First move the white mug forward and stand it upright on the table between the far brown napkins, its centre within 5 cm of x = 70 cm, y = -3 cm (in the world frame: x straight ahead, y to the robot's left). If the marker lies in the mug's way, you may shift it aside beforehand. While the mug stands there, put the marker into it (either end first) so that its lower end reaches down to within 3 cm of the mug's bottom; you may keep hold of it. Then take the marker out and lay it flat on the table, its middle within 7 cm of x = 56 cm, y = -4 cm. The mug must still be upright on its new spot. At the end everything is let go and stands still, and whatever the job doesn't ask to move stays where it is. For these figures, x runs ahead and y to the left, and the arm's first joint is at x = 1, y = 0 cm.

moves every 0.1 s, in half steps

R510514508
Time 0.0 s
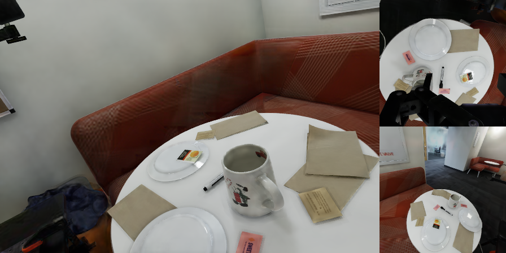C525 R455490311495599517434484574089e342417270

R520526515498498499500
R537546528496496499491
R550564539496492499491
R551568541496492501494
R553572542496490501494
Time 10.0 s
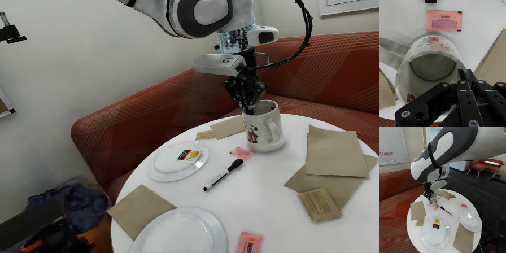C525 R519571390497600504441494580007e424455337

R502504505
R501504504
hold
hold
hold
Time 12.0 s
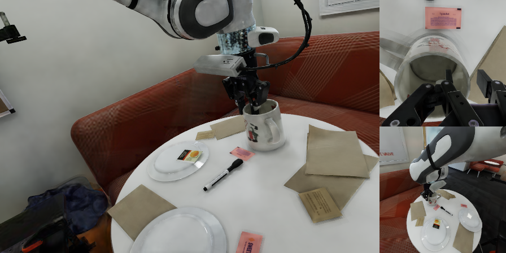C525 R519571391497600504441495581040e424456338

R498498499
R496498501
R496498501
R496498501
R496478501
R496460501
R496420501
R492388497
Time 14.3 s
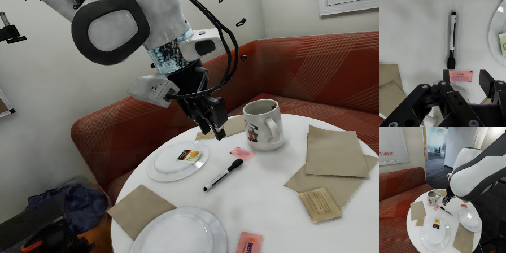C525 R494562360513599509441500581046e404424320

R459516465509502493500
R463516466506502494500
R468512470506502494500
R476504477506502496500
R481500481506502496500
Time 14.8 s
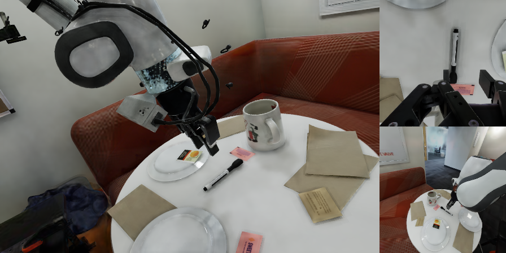C525 R488568355515598510441501580046e404424319

R484498484506504496500
R484498484506504494500
R483500483506502494500
R483500481506502496500
R485498482506502496500
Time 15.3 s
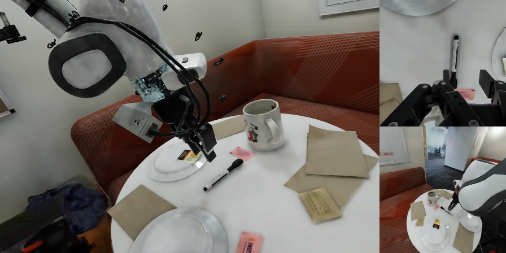C525 R486570353516598512441500581046e404424318

R491494484503504497500
R494490487503504497500
R494488492
R496488492
R496488492
R496488492
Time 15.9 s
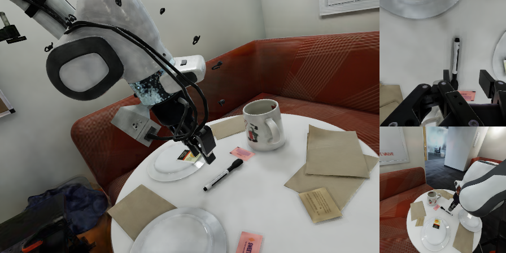C525 R486570352517598512441500581046e404423317

R494490492
R496492494
R497496497
hold
hold
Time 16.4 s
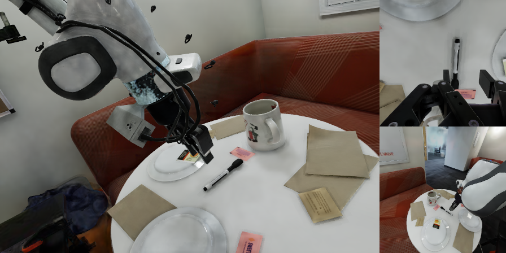C525 R485568351518598513442500582046e403422316

hold
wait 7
R502518501
R502534501
R503558499500498500494
R503572497500496500494
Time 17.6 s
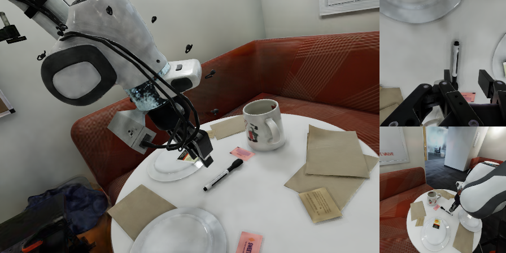C525 R485571352518597514442499581045e404423317

R508576496
R511558500
R513548505
R514540507
R514536509
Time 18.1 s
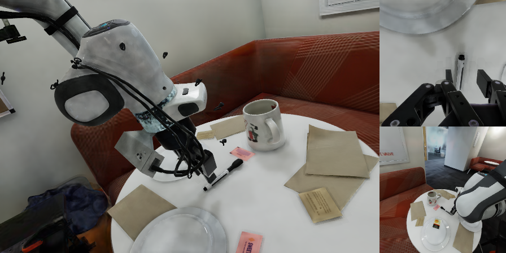C525 R484581350518597513441500581040e413429318

R512534508
R511530506
R511528506
R511528506
R511528506
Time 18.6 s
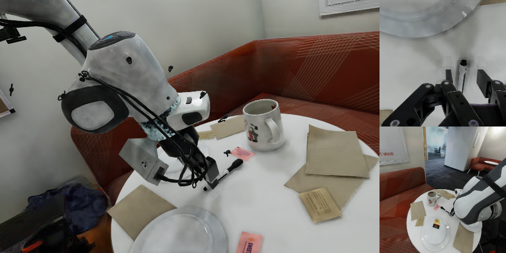C525 R484585350518597513441500581040e416432318

R510524508
R508520507
R508514507
R509510505
R509508505
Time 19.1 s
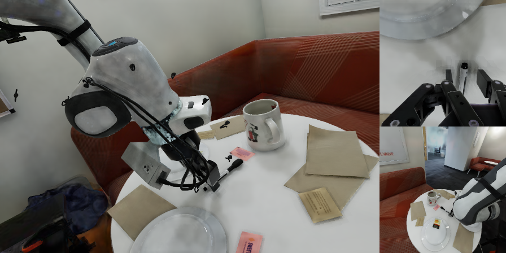C525 R484587350518597513441500581040e418433319

R509508505
R507508505
R505506504
R501504503
hold
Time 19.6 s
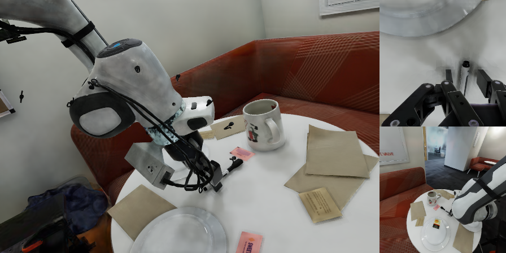C525 R486588351518597514441500581040e419434319

hold
hold
hold
R498498499500498500460
R498498499500498500460
R498498499500500500464
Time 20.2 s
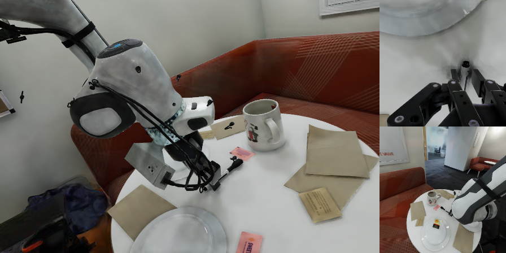C525 R485589351518597514440500580021e419435319

R500498500500500500474
R501498498500500500485
R501498498500500500491
R498498499500500500491
R498498499500500500491
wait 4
R497478501499502502491
R499456502501504504491
R496434511502514513491
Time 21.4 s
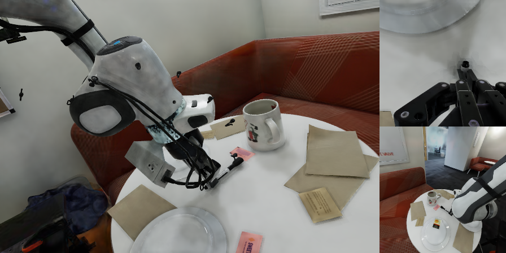C525 R486587351517598514441499581009e417433319

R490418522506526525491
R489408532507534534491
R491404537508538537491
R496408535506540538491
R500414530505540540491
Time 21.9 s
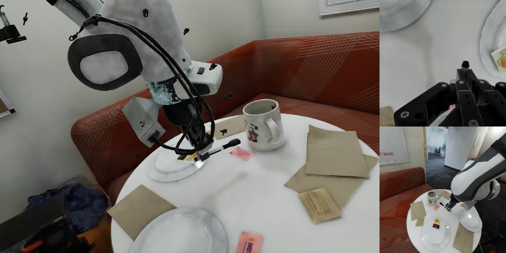C525 R485573357503598518457485589009e408426318

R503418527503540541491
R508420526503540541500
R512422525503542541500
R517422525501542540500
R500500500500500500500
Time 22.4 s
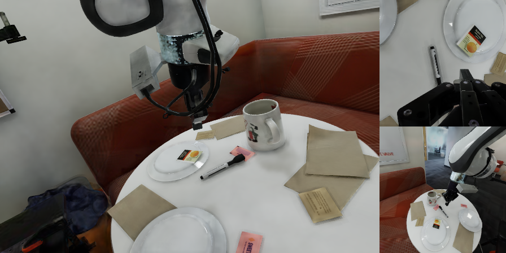C525 R487556364484595526486471595000e406424315

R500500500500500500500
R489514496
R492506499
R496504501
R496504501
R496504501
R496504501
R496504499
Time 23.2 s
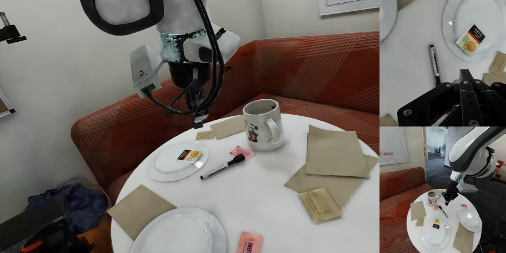C525 R486556364484595526484471594000e406424315

R496504499
R497504497
R497504497
R499502496
R501502496
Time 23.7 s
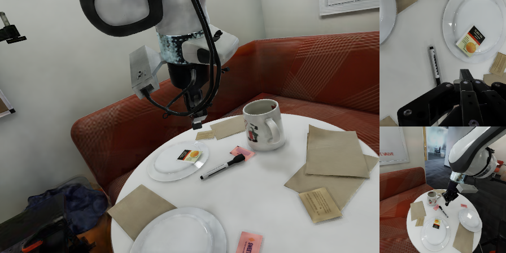C525 R486557364484595526485472595000e406424315

hold
hold
hold
hold
hold
R499504497498498495514
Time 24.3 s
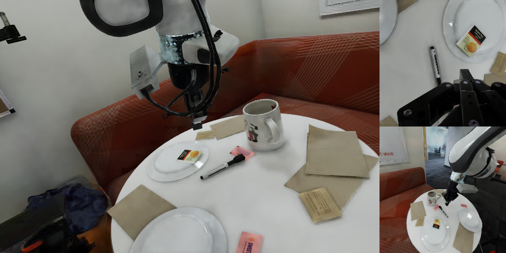C525 R486557364484595526485472595000e406424315

R499508496495496490510
R499516491489492477526
R496522486484490467517
R492530480478486460531
R488528481478486459521
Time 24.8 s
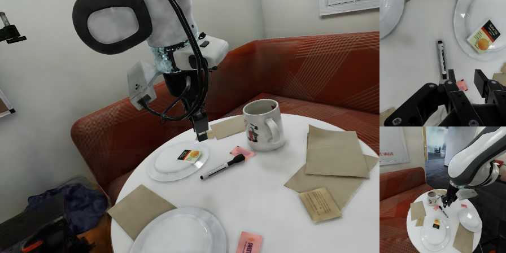C525 R486562363497598518478482596038e404424318

R487516483484488467511
R489510483488490473507
R493506483491490478505
R497504484491492478505
R496504486492492480500
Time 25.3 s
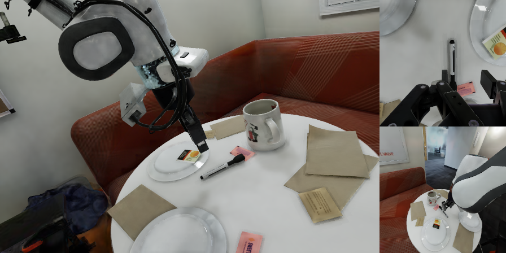C525 R485567361510599511472492596050e402424320

R497502490493494483500
R498504493495494485500
R500508494493494485500
R502508494495492485500
R501508496495494490500
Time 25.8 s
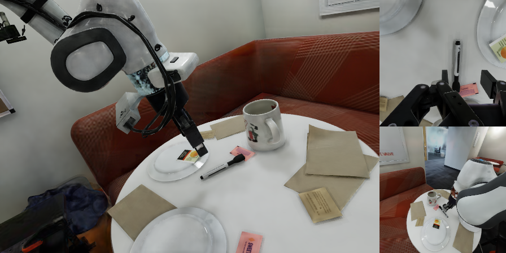C525 R484569360518598507469499595050e401424322

R503504499496494492500
R504500499498496493500
R506496500499496496500
R504496501
R504498501
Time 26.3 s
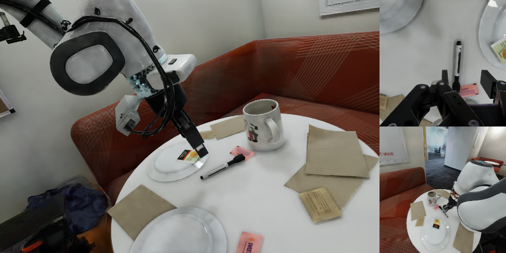C525 R484569360520598507468500595050e401424323

hold
hold
hold
hold
hold
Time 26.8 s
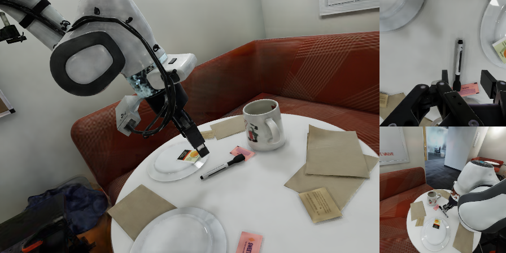C525 R485569359521598506467501595050e401424323

hold
hold
hold
hold
hold
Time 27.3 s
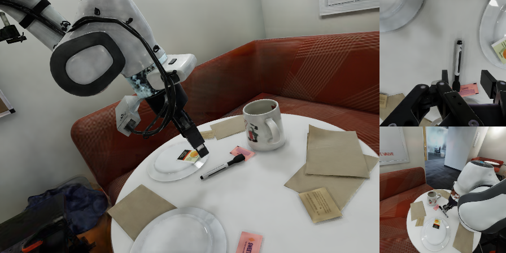C525 R484569360520598507467500594050e401424323

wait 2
R500514500
R502528501501500498500
R502552501499498497490
R504570499499498497490
R504576499499498497493
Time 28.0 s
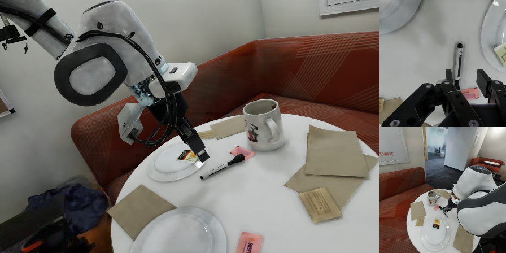C525 R484573360521597507467500594040e403426324

R506560500
R510550501
R513540505
R515536505
R515534505
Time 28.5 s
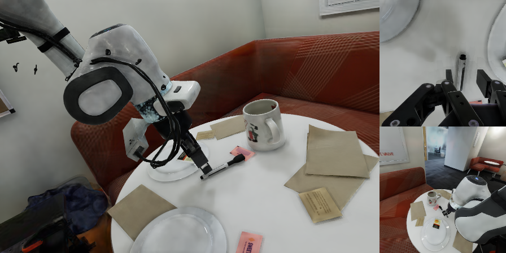C525 R483582360522597507467501594040e409431327

R514530503
R512530502
R512530502
R512530502
R510526501
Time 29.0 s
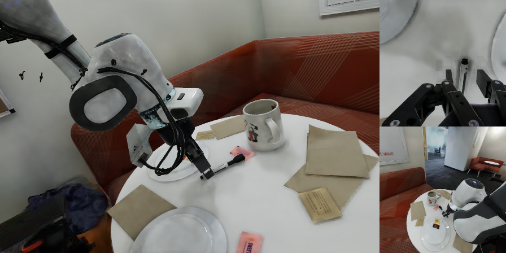C525 R484586360522597507467501594040e412434328

R510520501
R510514501
R509512503
R509510503
R508510503
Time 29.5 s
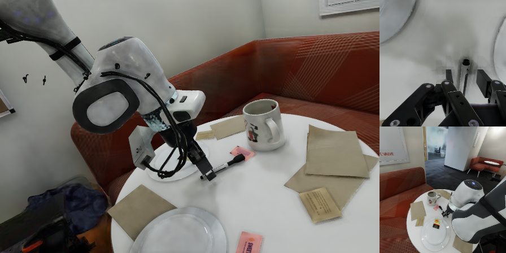C525 R485587360522597507467501594040e413435329

R504508501
R502504501
hold
hold
hold
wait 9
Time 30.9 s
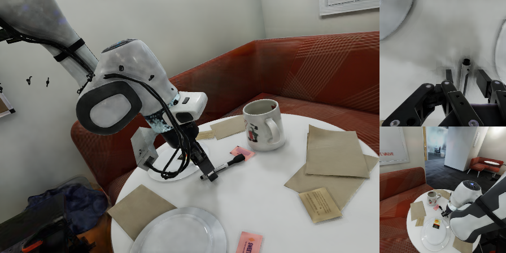C525 R485588360522597507466501594040e413436330

R499498497500500500461
R499498497500500500461
R499498497500500500464
R499498497500500500475
R499498497500500500485
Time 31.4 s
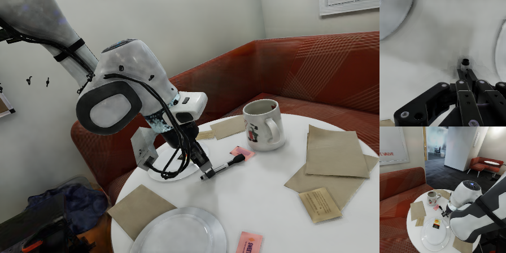C525 R485588360522597507466501594009e413436330

R499498497500500500491
R499498497500500500491
R499498497500500500491
hold
hold
hold
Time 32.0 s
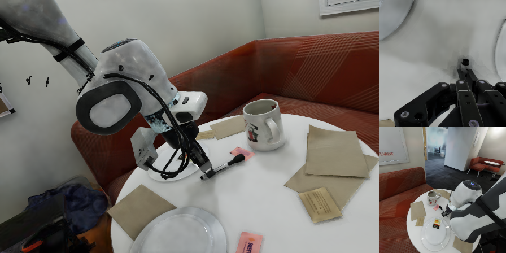C525 R485588360522597507466501594009e413436329

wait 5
R500480500
R499462502501502503491
R498436512506512513491
R493416521509520524491
R493402532514530532491
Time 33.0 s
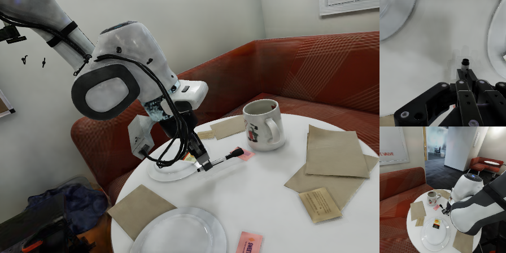C525 R485581361516598508471497596009e410431326

R498396537515534537491
R503398539517536538491
R508404537516538539491
R515410535516540539491
R520412534514540539491
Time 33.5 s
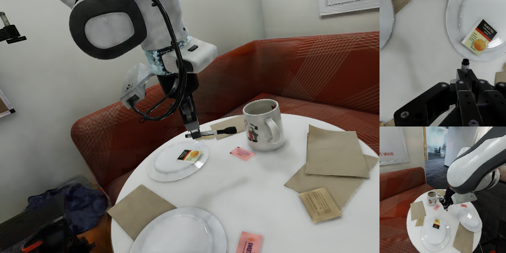C525 R484561367495598518494482598009e404423318

R524414534514540539491
R528414535514540539491
R531416534513540541491
R536416531513540541491
R540422531513540541491
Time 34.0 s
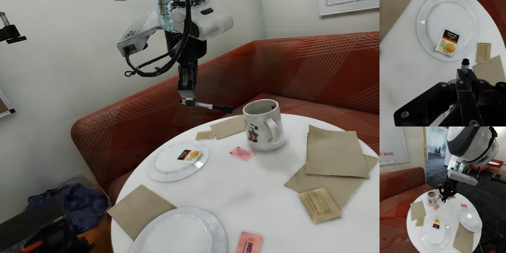C525 R486543372477592531522474594009e405422314

R546430531511540540491
R555448532511540542491
R564466535511540542491
R574488536510540544491
R582504537510538544491
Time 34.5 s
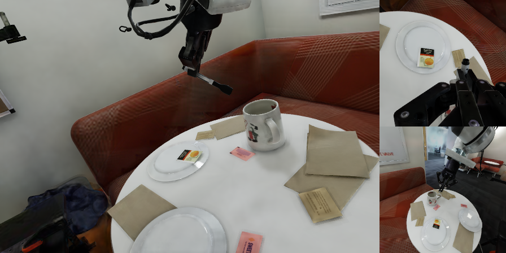C525 R493529376465581548549472583009e411426312

R591516538509538546491
R593522537509538546491
R596526536509538546491
R596526536509536546491
R594526533509536546491
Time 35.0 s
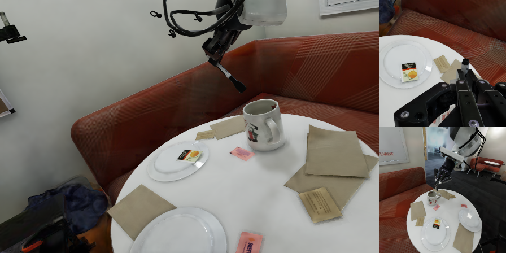C525 R506527381460566564572480566009e424437313

R587526530509532541491
R572528525506526536491
R560528521504522531491
R553528518503520529491
R547526518503518527491
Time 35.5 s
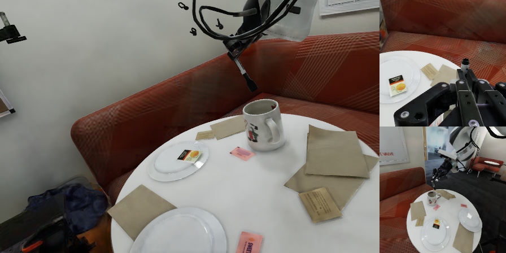C525 R516528384460555573584489554009e433448312

R540526514503514522491
R536526513503514522491
R526526509500510517491
R526526509500510517491
R525526509500510519491
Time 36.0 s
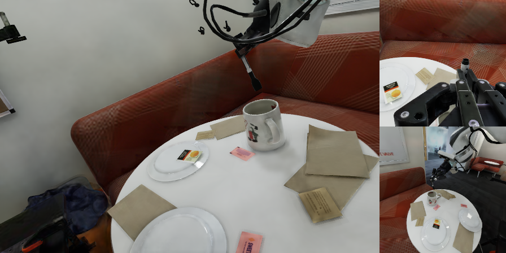C525 R521528385461550577587493549009e436453311

R526526509502512520491
R523526506500508517491
R518528504499506515491
R513528505498504512491
R509526505498504512491
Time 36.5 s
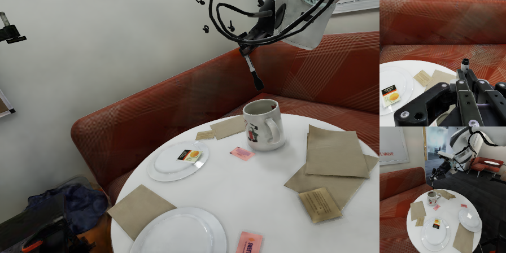C525 R523528385461548579588495546009e438455310

R509526505499504510491
R507526505499504510491
R508524503499504508491
R506518502500502506491
R504508501
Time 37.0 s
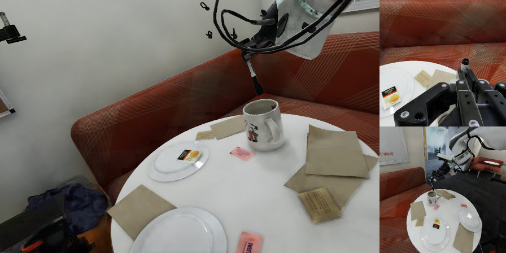C525 R523532386461547579589500545009e439459310

hold
R502494501
R500494500
R498496499
hold
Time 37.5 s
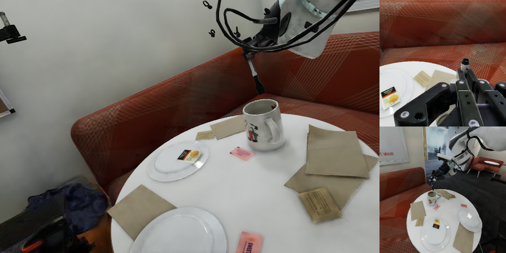C525 R524531386460547579589500545009e440460310

R496500499
R496500499
R496500499
R496500499
R496500499
R496516499
R496530499
R498560499
R500586500
R502578501
R508586503
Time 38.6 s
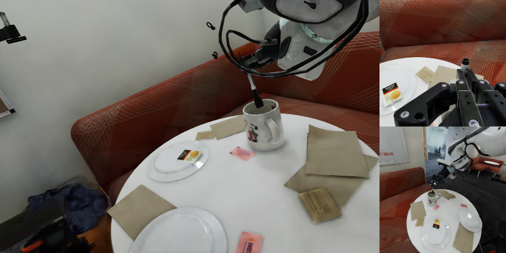C525 R522539385459546579589503545009e441463310

R511584504500502494491
R515572505501502492491
R517566506501502492491
R519558507503500492491
R519552507503500492491
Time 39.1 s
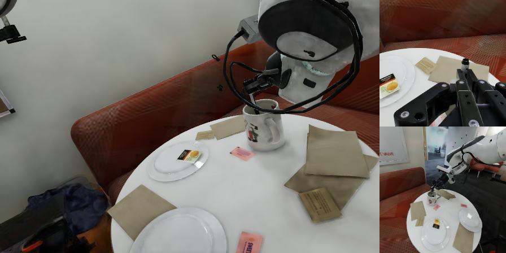C525 R521551385459546578589503545009e443468311

R521546507503502492491
R521540505503502492491
R521530505503502492491
R521526505503502492491
R521526505501502492491
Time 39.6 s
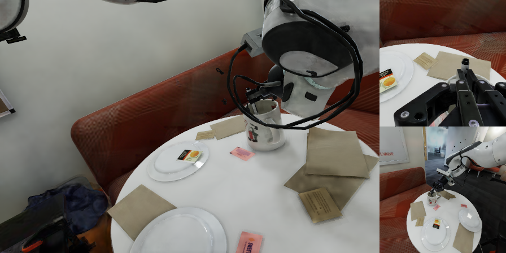C525 R521557385458546578589504545009e444473311

R520528505501502492491
R519530507501502492491
R517528506503500492491
R517522506503500492491
R517518506503500492491
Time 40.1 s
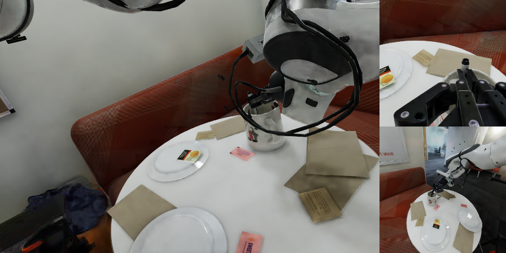C525 R522560385458546578589504545009e444475311

R518512504503500492491
R518510504503502492491
R516510503503502492491
R514510503502502494491
R509508503
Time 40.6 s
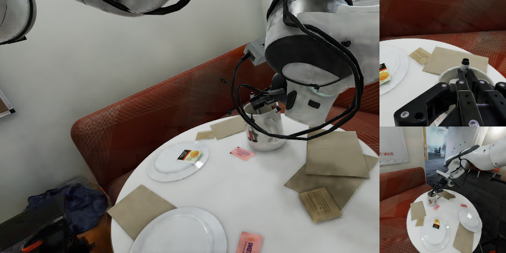C525 R523561386460547579589501545009e445476311

R506504502
hold
hold
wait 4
R497480501498500499491
R497460501
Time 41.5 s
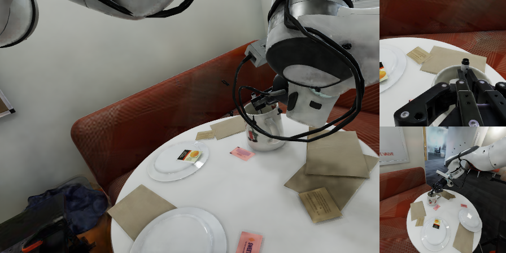C525 R524561386461547579590500545009e445476311

R495418502494500498491
R492380504492500497491
R483350505488500498491
R474336502485498499491
R448356484475496498491
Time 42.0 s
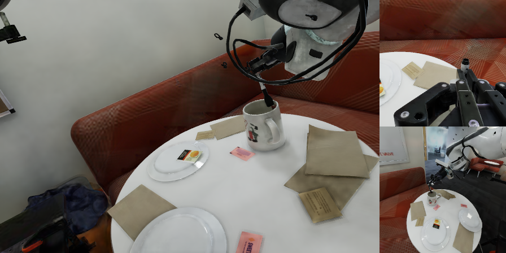C525 R528539389464549579590495544009e441465312

R429382467466496494491
R407440446459496490491
R395484431454498486491
R402512434460500488491
R397526430460500486491
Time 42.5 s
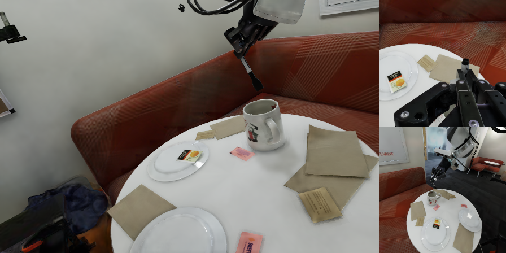C525 R519528385467565568589497546009e431446314

R395530423459500484491
R404526428464498483491
R401522425462498482491
R398522422462496480491
R407520425465496484491
